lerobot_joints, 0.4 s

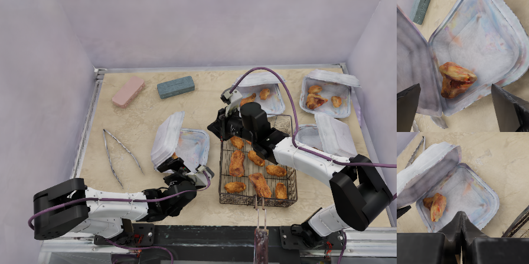R joints 39 86 52 14 -14 17, 318 17 194, 55 76 -35, 67 -65 -36, 0. L joints -70 71 17 16 -54 18, 215 129 94, 92 -16 -36, -38 -59 -71, 86. Camera -157 3 986, 50 6 -87, 3 -100 -5
{"right_j1.pos": 38.7, "right_j2.pos": 86.2, "right_j3.pos": 52.0, "right_j4.pos": 14.3, "right_j5.pos": -13.7, "right_j6.pos": 17.4, "right_grip.pos": 0, "left_j1.pos": -70.2, "left_j2.pos": 71.1, "left_j3.pos": 17.1, "left_j4.pos": 16.5, "left_j5.pos": -54.2, "left_j6.pos": 18.4, "left_grip.pos": 98}

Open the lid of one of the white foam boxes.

{"right_j1.pos": 38.8, "right_j2.pos": 86.3, "right_j3.pos": 53.8, "right_j4.pos": 16.0, "right_j5.pos": -14.8, "right_j6.pos": 16.9, "right_grip.pos": 0, "left_j1.pos": -69.4, "left_j2.pos": 69.4, "left_j3.pos": 17.1, "left_j4.pos": 15.2, "left_j5.pos": -53.7, "left_j6.pos": 19.4, "left_grip.pos": 100}
